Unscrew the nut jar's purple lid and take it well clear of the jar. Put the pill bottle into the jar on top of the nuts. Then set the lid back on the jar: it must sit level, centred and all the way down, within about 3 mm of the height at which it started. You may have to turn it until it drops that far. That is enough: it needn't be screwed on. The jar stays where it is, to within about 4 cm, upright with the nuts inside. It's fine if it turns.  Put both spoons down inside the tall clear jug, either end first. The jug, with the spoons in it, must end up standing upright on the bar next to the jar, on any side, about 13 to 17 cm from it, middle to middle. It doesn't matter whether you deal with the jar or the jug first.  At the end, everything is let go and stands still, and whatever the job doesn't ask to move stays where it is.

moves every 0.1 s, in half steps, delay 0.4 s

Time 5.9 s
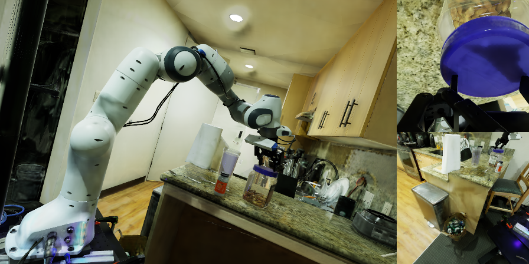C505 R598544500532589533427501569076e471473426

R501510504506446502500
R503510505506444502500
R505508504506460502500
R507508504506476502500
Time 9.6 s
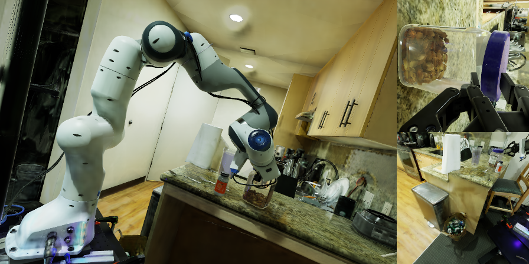C505 R588546483543540581518409536032e458465415

R488494492
R493498496
R497502497
R502504499
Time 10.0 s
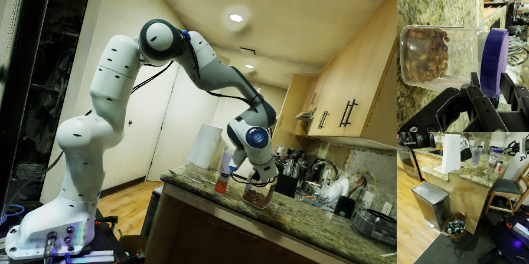C505 R587545482545542579521409536032e456464415

R504504499
R506504502
R505502504
R505502504
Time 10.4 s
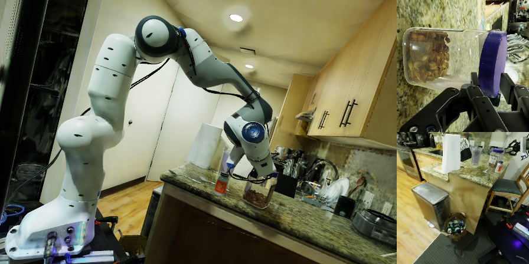C505 R585544481546543578522410537032e453463416

R505502504
R505502504
R506502502
R506502502
R506500502
R504498501
hold
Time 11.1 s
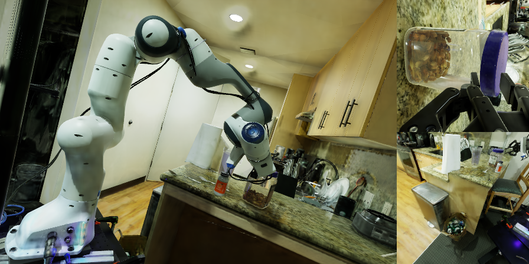C505 R585545481546543577522410537032e453463416

hold
hold
hold
hold
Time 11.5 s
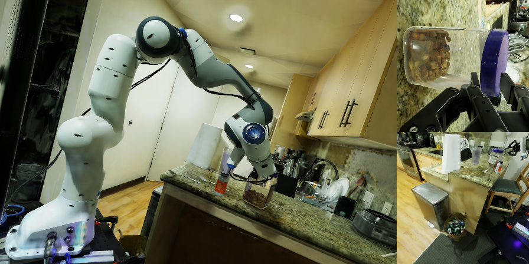C505 R586545481546543578522410537032e454464415

R502504509
R506506514
R509508519
R510508517
R512506516
R514506516
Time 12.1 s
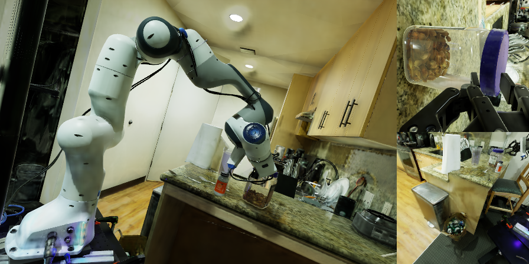C505 R586545482546543578522410537032e455464416

R513504514
R513504514
R515504514
R512502509
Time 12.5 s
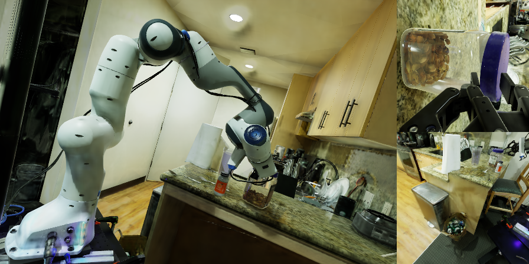C505 R587546484545543579522410537032e456464416

R511502507
R508502502
R506502502
R506502500
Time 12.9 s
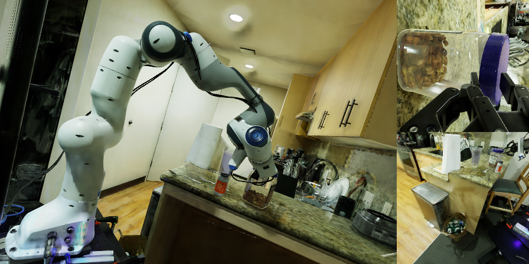C505 R588546486544542579521409537032e458465416

R506502500
R506502502
R503500503
hold
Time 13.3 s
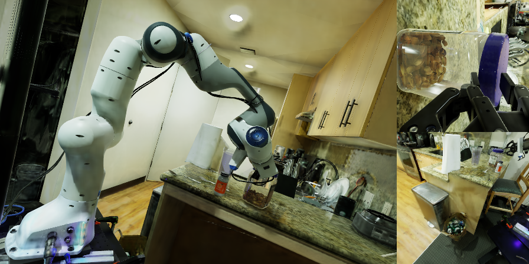C505 R588546486544542579521409537032e458465416

hold
hold
hold
hold
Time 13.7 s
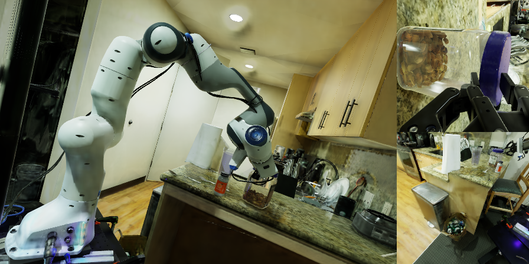C505 R589546486546543578521410538032e458465416

R500500500502500501492
R500500500502500501492
R500500500500500500469
R500500500500500500475
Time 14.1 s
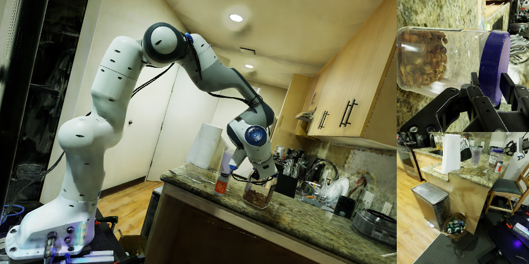C505 R589546486546543578522410537032e459465416

R500500500500500500476
R500500500500500500476
hold
hold
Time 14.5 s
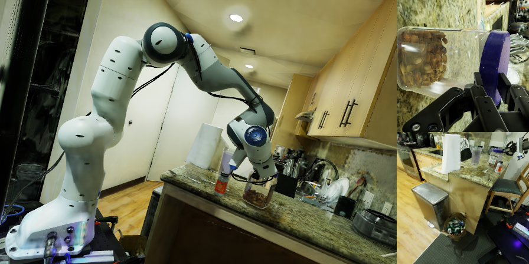C505 R589546486546543578522410537025e459465416

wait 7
R500492500
R500484500
R500476500
R500468500
R498450499
R498432499
R494438498
R492448498
R488466497
R488476497
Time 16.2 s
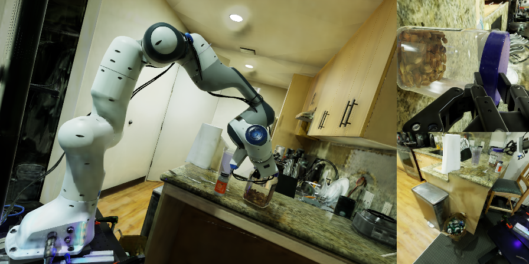C505 R590544487546542578522409536025e458465416

R488482497
R488482497
R490482497
R490484497
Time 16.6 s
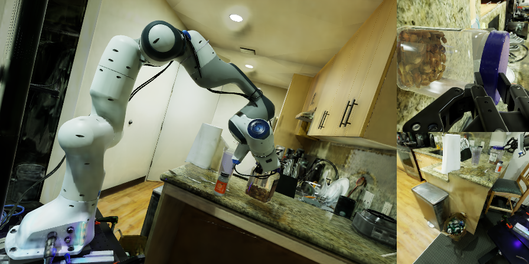C505 R590539487547542578521409536024e457464416

R492492498
R492500498
R494506498
R496506499
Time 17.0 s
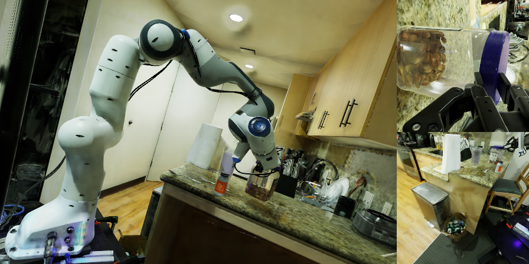C505 R590537487547543578522410537024e455464416

hold
hold
hold
hold
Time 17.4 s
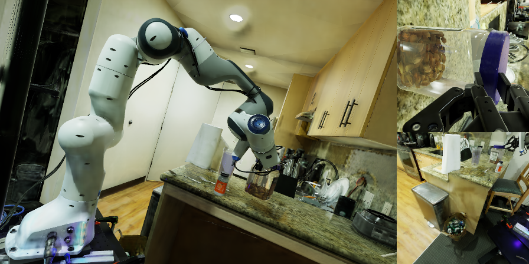C505 R589537487546543577523410537024e454464416

hold
hold
hold
hold
hold
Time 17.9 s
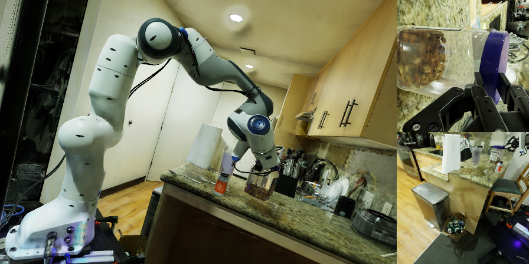C505 R589537486546543578523410537024e454464416

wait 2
R502512499
R502524499
R502524499
R504532501
R503534503
R505534504
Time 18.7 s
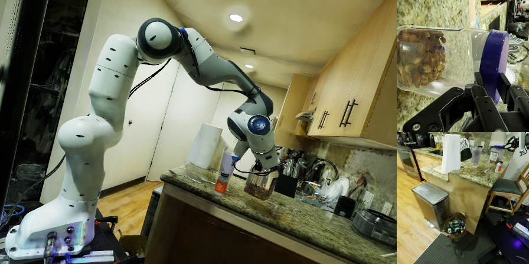C505 R589537486546543578522410537024e455464416

R505528504
R508526502
R508524502
R506522502
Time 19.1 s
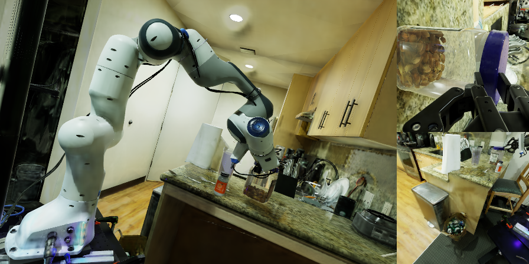C505 R588541486545544578522410538024e456464416

R506522502
R506524502
R506520502
R506516502
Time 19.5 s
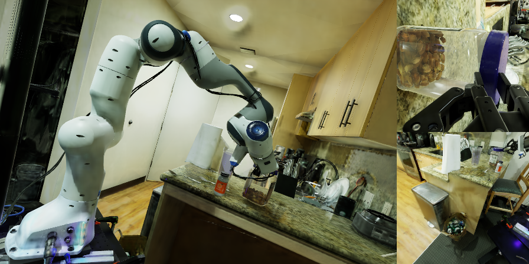C505 R588543486545544578522410538024e457465416

R506512502
R506510502
R506510502
R504508501
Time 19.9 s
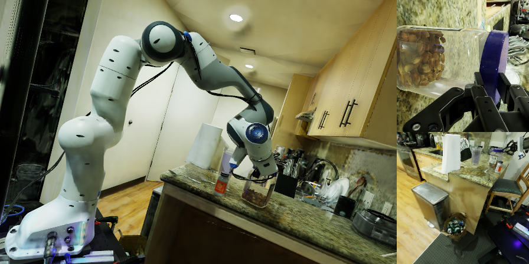C505 R588545486545544578522410538024e458465416

R502508501
R502506501
R502506501
R502506501
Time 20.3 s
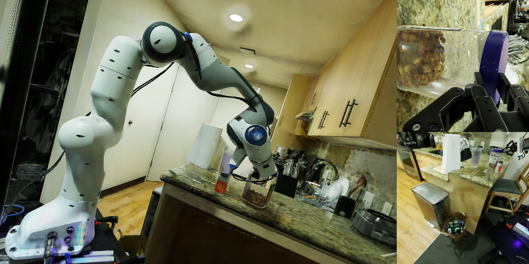C505 R589545486546542578522409536024e458465416

R502506501
R502506501
R502506501
R502506501
R502506501
R502506499
R501506498
R501506498
R501506498500500500514
R501506498500500500507
R501506498500500500507
hold
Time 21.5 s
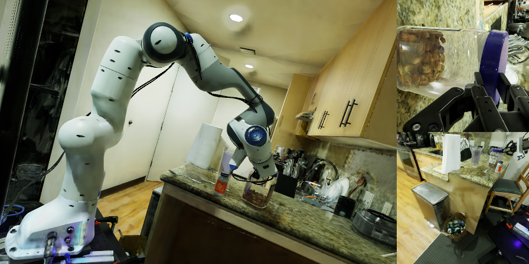C505 R589545487546542578522409536024e459465416

R498494499
R498494499
R498496499
R498496499
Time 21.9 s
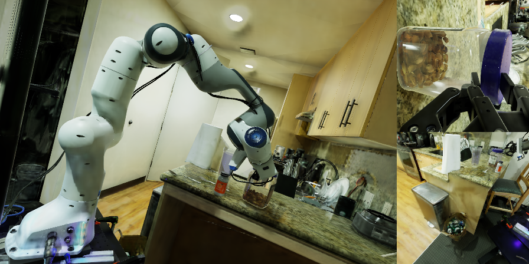C505 R589547487546542578522409536031e459465416

R498496499
R498496499
R496492499
R496490499
R496490499
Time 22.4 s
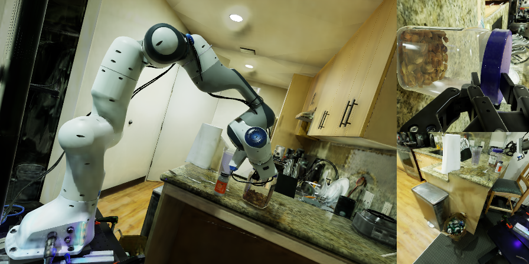C505 R589547487546542578522409536031e459465416

R496490499
R496490499
R496490499
R496490499
R496492499
R496494499
R496498499
R496500499
R496502499
R496502499
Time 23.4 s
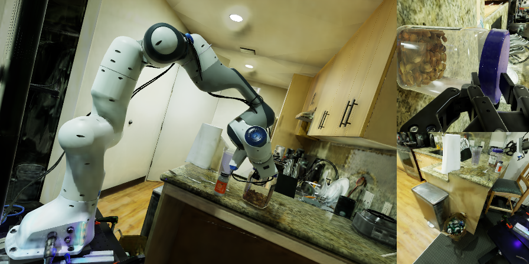C505 R589546487546542578521409536031e459465416

R496500499
hold
hold
hold
R500500500500500500469
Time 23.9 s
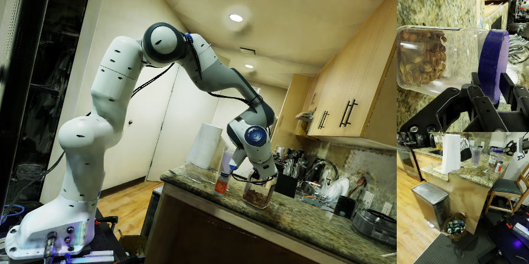C505 R589546487546542578521409537031e458465416

R500500500500500500469
R500500500500500500472
R500500500500500500477
R500500500500500500477
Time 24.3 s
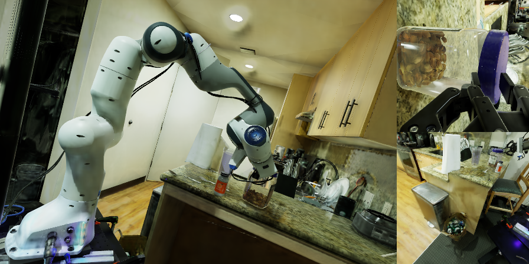C505 R589546486546542578522409536029e458465416

R500500500500500500477
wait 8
R500492500
R500484500
R500476500
R500472500
R500458500
R500448500
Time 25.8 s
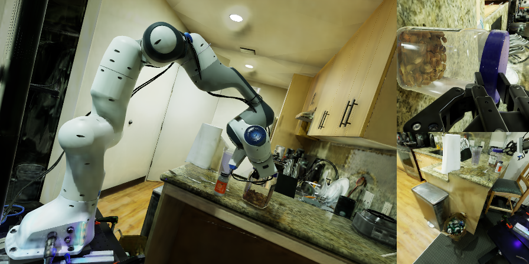C505 R589545486546542578522409536023e458465416

R500458500
R502472501
R503488503
R503500503
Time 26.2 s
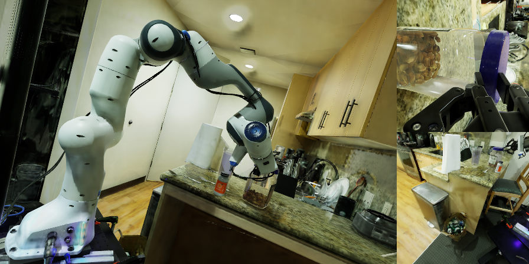C505 R589540486547542578522409535023e455464416

R505504504
R505502504
R507502504
R507502504
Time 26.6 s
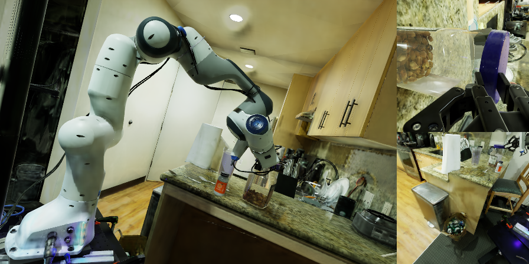C505 R588536486547542578522409536023e453463416

R507502504
R505502504
R503502503
hold
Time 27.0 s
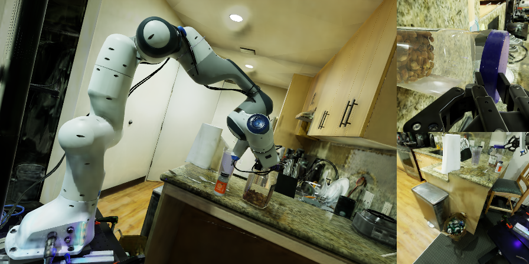C505 R588536486546542578522409536023e453464416

hold
hold
hold
R521488452500496500490
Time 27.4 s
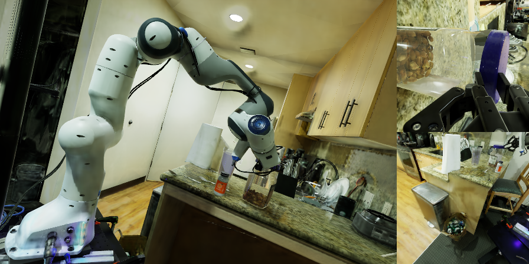C505 R589537487546542578522409536023e454464416

R545478404500492500490
R568482365500490500490
R585494347502488501490
R594534362502486501490
R600568384502484501490
R600608422502482501490
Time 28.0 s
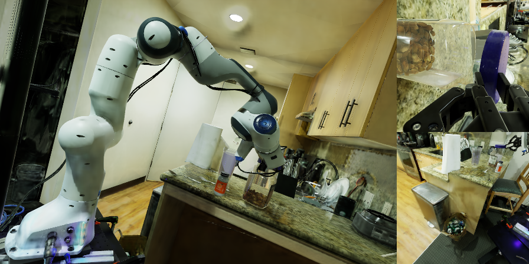C505 R593534477544543579520410538023e457465414

R600634451503482497490
R597650472503482497490
R592654483504482495490
R587650486504484495490
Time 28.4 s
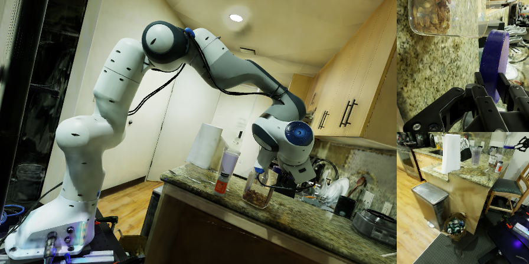C505 R606544454538544581520410540023e472472408

R585644486504484493490
R564614486504488493490
R546584490506492493490
R529550493506496493490
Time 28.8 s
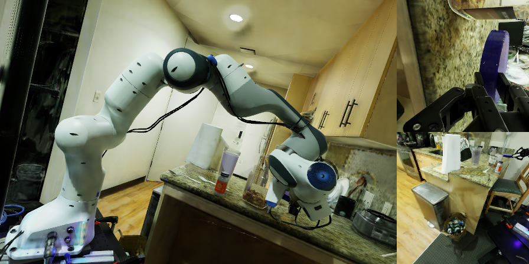C505 R617569452531545584518411541023e489486405

R520524495504496493490
R516510496504500493490
R513508497
R509508498
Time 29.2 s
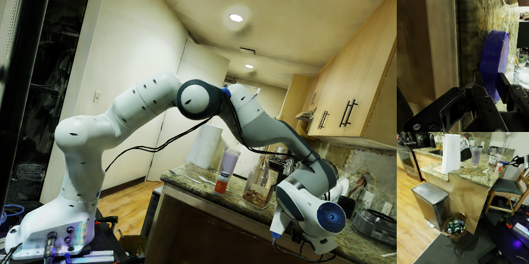C505 R622583451528544585516410541023e499496404

R509508498
R509508498
R509508498
R509506498
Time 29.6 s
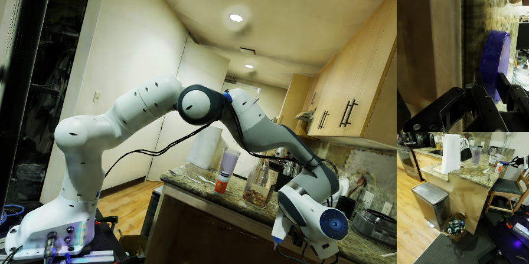C505 R623583450528544586515410541023e500499403

R509506498
R509506498502502499514
R509506498502502499514
R509506498502502499514
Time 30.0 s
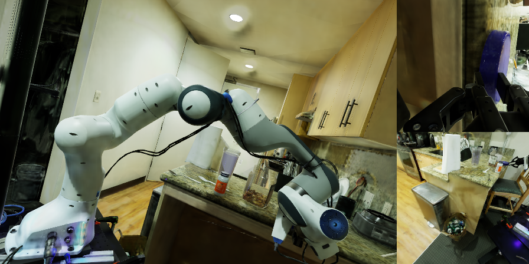C505 R623584450528544586514410541023e500499403

R507504498502502499508
R507496498
R507492498
R504492499
